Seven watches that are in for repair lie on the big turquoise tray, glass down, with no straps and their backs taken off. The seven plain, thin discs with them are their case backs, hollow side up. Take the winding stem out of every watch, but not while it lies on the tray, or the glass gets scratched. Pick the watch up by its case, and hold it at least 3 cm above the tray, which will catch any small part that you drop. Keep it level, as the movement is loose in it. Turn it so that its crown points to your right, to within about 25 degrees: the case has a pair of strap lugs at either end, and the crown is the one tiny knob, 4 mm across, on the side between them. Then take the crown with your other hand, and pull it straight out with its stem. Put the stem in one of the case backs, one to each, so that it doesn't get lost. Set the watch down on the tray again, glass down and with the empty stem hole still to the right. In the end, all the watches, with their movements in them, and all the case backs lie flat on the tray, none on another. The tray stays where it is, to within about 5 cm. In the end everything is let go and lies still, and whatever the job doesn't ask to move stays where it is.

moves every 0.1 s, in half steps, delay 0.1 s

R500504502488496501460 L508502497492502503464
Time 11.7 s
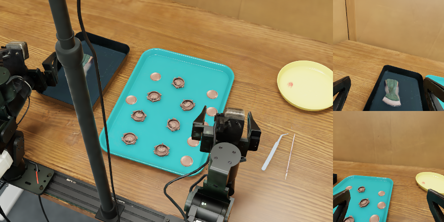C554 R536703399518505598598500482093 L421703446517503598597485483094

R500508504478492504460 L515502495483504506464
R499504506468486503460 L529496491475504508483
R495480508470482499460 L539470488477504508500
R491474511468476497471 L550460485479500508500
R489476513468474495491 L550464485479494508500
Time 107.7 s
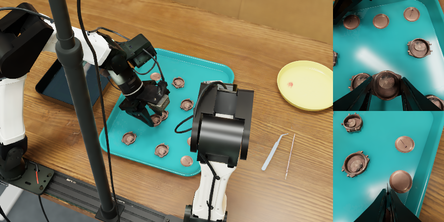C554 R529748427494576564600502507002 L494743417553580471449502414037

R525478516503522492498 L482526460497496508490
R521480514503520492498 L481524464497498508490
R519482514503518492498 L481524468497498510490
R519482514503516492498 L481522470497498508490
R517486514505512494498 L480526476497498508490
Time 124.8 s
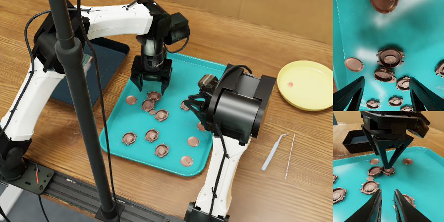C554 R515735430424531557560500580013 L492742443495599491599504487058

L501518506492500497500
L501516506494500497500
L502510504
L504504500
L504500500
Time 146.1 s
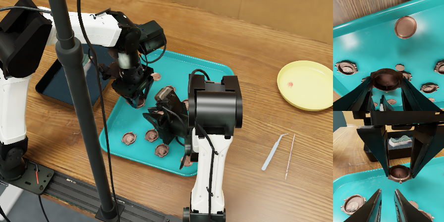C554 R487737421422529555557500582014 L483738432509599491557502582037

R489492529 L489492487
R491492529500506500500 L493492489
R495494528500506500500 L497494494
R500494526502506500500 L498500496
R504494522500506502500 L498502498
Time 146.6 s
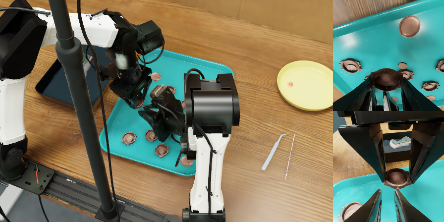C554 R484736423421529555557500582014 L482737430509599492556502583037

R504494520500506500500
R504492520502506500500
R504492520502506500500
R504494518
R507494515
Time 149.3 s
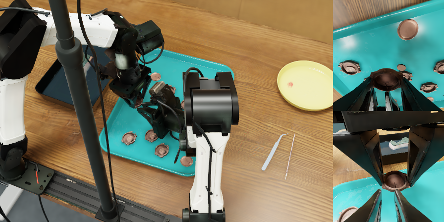C554 R484736425421529554557502582014 L482737431509599493556501583037

R513496515 L500500496
R513496515504504498500 L500500496
R513496515504504498500 L500500496
R513496515504504498500 L502500496
R513496515504504498500 L500500496
R513496515504504498500 L500500496
R513496515504504498500 L502500496
R513496515504504498500 L502500496
R513496515504504498500 L502500496
R517496514504504498500 L502500496
R523496512504504498500 L503500494
R517496514504504498500 L502500496
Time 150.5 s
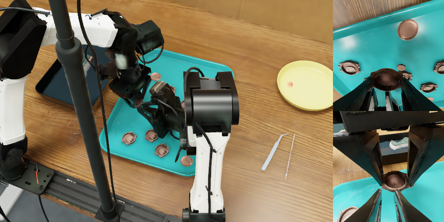C554 R484736425420529553556503583014 L482737431509599493555501583037

R512496517504506498500 L502500496
R512496517504506496500 L500500496
R514498517504506496500 L502500496
R514496517506506497500 L502500496
R514496517506506497500 L503500494
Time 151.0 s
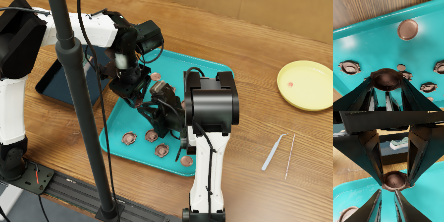C554 R484736425420529553556503583014 L482737431509599493555501583037

R512496517504506496500 L503500494
R514498517504506496500 L503500494
R514496517506506497500 L502500496
R515496515506506497500 L503500494
R515498515506506497500 L503500494
R517496514506506497500 L503500494
R521496512504506496500 L503500494
R517496514506506497500 L503500494
R512496517506506499500 L503500494
R512496517504506498500 L503500494
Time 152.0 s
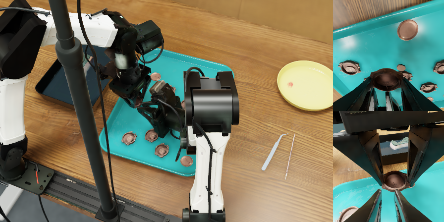C554 R484736425420529552555503583014 L482737432509599493555501583037

R514498517504506498500 L503500494
R512498517504506496500 L503500494
R512496517504506496500 L503500494
R514496517504506496500 L503500494
R514496517506506499500 L503500494
R514496517506506497500 L503500494
R515498515504506496500 L503500494
R504498500504506496500 L503500494
R497498488504506498500 L503500494
R496500484504508496500 L503500494
R496504478 L503500492
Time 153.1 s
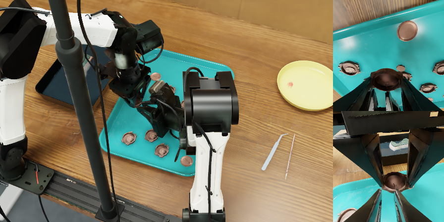C554 R483735425421528554557501582014 L482737432508599494555501583037

R496504474 L505500492
R505504470 L505500494
R511504469 L505500494
R509504471 L502500496
R514504477
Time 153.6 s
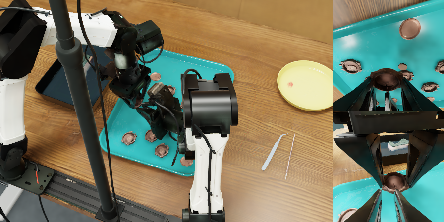C554 R483735424423529557559499581014 L482737431509599492555502583037

R518504482
R520504484
R519504490 L498502504
R518504498 L497502506
R516502498 L495502506
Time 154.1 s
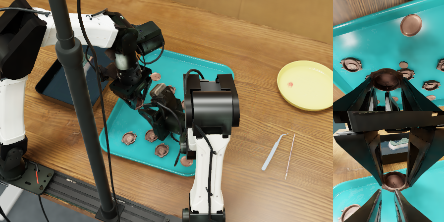C554 R484735423422529556558500581014 L483737430510599491556502583037

R514502499 L495502506
R512502497 L495502506
R512500497 L495502506
R512500497 L495502506
R512500497 L495502506
R510500499 L496502504
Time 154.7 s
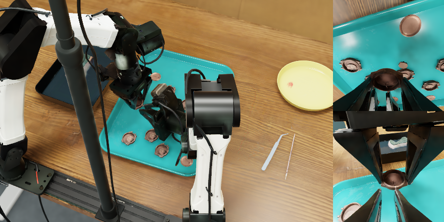C554 R487736424424529557560500580014 L482737430509599491556503583037

R490500483500490504500 L503498508
R482500476498486504500 L505498511
R482500478497488506500 L505498509
R484500480498488504500 L503498508
R487500485500492504500 L501498508
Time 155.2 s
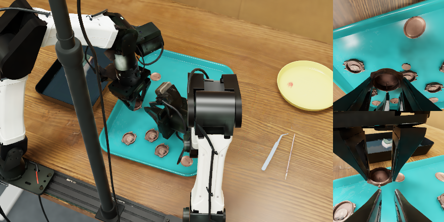C554 R488736425425529559561499579014 L481737429508599490556504583037

R491502487498494502500 L501498506
R497504492 L503498506
R499506492 L501498506
R499504494 L503498506
R500504496 L504498504
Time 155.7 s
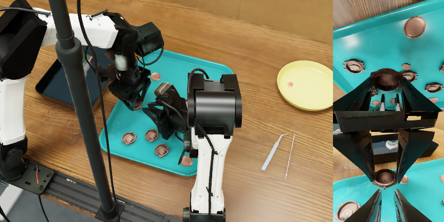C554 R487735424423528557559500581014 L481737429508599490556504583037

R500504498 L504498504
L502498504
L502498504
L502498502
L502498502
L502498502
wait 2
R496500502
R489502505
R485502507
R487502513
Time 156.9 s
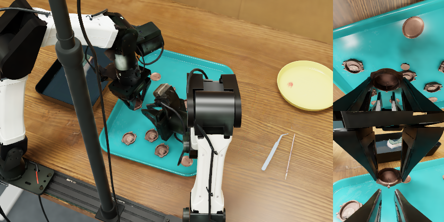C554 R486736423422529556558500581014 L482737430508599491556503583037

R493502513
R499502514
R501502514
R501500512
R501500512
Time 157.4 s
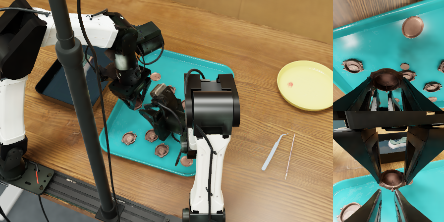C554 R485736423422529555558499582014 L482737430508599491556503583037

R501500512
R499500512
R499502510
R499500508
R502500504
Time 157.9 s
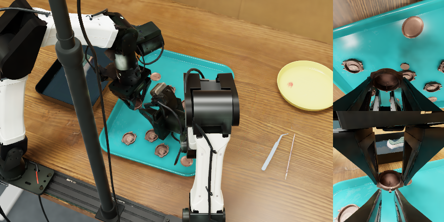C554 R485736424423529556559500581014 L482737430508599491556503583037

hold
hold
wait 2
R500500500502500500486
R500500500502500500486
hold
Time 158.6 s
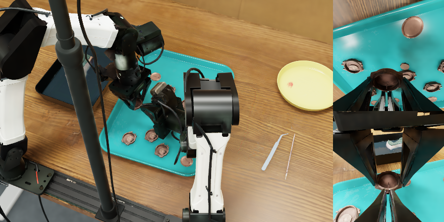C554 R485736425423529557559499581002 L482737430508599491556503583037

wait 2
R504500496
R509500493
R517500486
R522500478
R531502471
R538502463
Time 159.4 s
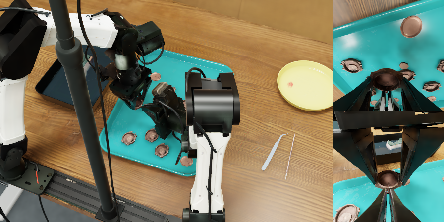C554 R487736424423529557559500581002 L482737430509599492556502583037

R529496467497496494499 L498508498
R517488471495490487499 L496514496
R514480477500486480499 L495526493
R517470490506484474499 L489540489
R522466500513484471499 L479554484495500506490
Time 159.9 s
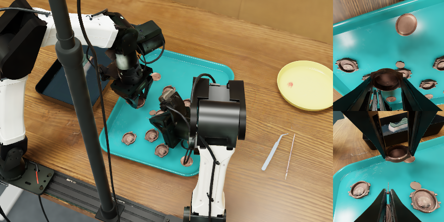C554 R491740417424543549558512580002 L484737431511599493556499583037

R522466504517484471499 L474558479493500509490
R521472510518488476499 L476552482493500509490
R519478510518492480499 L478550482493500509490
R517480508514494483499 L478548482493500509490
R518482506511496485499 L478548482493500509490
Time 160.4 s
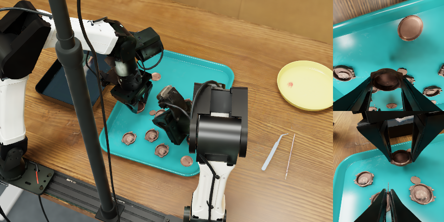C554 R494739415426554541552507585002 L483742431512599494556498583037

R517480510511496487499 L478548482493500509490
R515480511511498491499 L478548482493500509490
R511480511513498493499 L478546482493500509490
R509480509513500495499 L478542482493500509490
R509480507510500497499 L478536482493500509490
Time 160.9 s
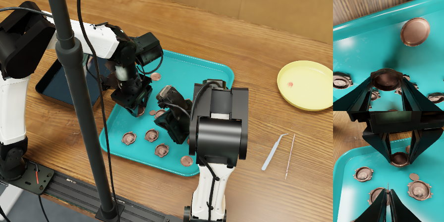C554 R495739415428558539551504586002 L483746431512599494556498583037

R507480507508500499499 L478532482493500509490
R506486505506500499499 L479530484493500509490
R504490504 L479530484493500509490
R502494502 L483524486495500508490
L491512491
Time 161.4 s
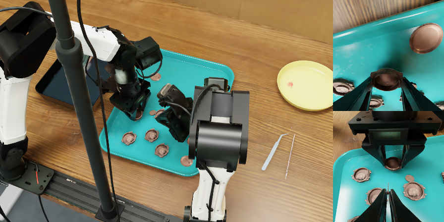C554 R496737416429557542551500586002 L481750429509599492556502583037

L496504496
hold
hold
hold
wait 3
L502498502500500500523
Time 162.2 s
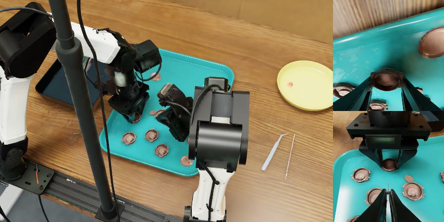C554 R496736416429557542551499586002 L480751428508599491556503583037

L504496504500500500523
L507486507500500500514
L513474509
L517458512
L525446516
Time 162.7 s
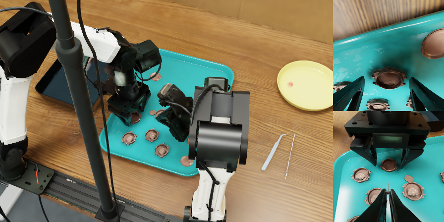C554 R496736416429557542551499586002 L479750428507599490556505583058

L513442515506508497500
L501440514508516499500
L480428516512524499500
L472410521516530498500
L481416526517526494500
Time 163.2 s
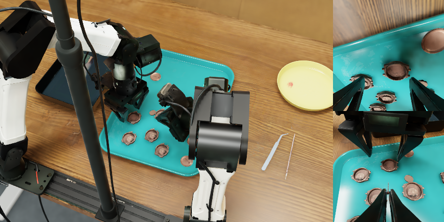C554 R496736416429557542551499586002 L476743426499599488561510579058

R495502508498500498499 L475418532519524494500
R491504513497498494499 L459420532516524496500
R486506517495498491499 L451418531516524498500
R479518528491498487499 L445420533516526496500
R471528535487498487499 L439426530516526498500
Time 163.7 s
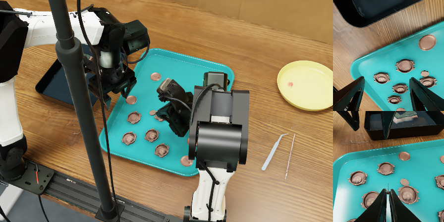C554 R496734419430558542550497587002 L467731427496600493571508570058

R468536541485500485499 L433430530516526498500
R463540547484502482499 L423442527516528500500
R459542554484502482499 L415456524516530504500
R463542555486502483499 L416470518512528505500
R463546553486504483499 L412480518511530507500
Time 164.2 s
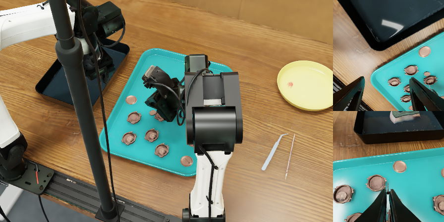C554 R488736430433564537546497589002 L454721432496600501580502560058

R463548553484502480499 L408486517513532507500
R465548547486502483499 L416488514512530505500
R472548540488502483499 L420488515514532505500
R479550528487504485499 L426488515514532505500
R482550522489504485499 L432490514514530505500
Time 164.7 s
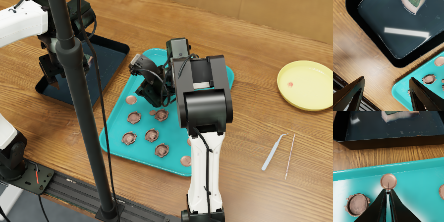C554 R482739441438572533545498589002 L438720433494600507588502548058

R487552511491502489499 L443490513514530505500
R492550499491502491499 L451490511512528505500
R495550493491502493499 L457490510510524505500
R494544495493502493499 L463490509510520505500
R494542495494502495499 L469492507510516503500
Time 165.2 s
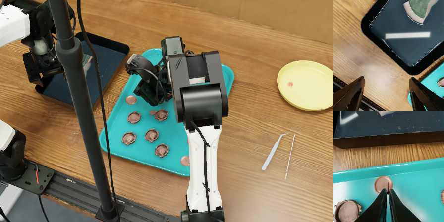C554 R480743443441574532545498589002 L429720435493599513594502535058

R492538495494502495499 L473492508510516503500
R493538491492502495499 L473490508508514503500
R493538489492502495499 L473490508508514503500
R493538489492502495499 L473492508508512503500
R493538487492500495499 L480492504508510501500
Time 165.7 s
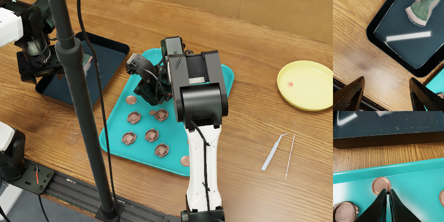C554 R480743444441574533546497589002 L425720436493598517596502527058

R493540487490500495499 L486492503506508501500
R495534487492500495499 L490492503506504501500
R499522492494502495499 L492492503
R501510494 L492492503
R503506494 L492490503
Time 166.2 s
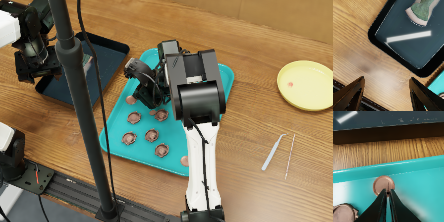C554 R479747443443576531546498589002 L424720436494598518597502524058

R503506494 L494492503
R501506494 L496496504
R500504496 L498498502
hold
hold
